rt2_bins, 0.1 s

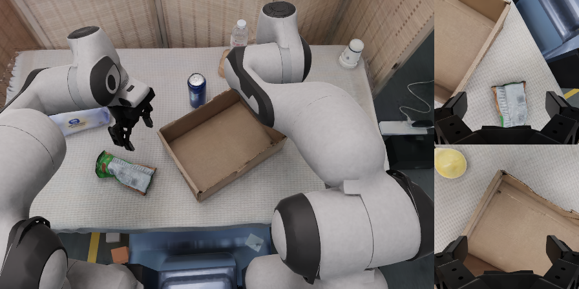R 497 -217 267, -8 -6 -99, -90 44 5, 85. L 389 146 261, -31 -20 -93, -86 47 18, 85. Camera -17 -47 1121, 40 -2 -92, -2 -100 2

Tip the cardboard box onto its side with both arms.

0 139 129 126 126 129 121 0 131 121 125 122 132 122 0
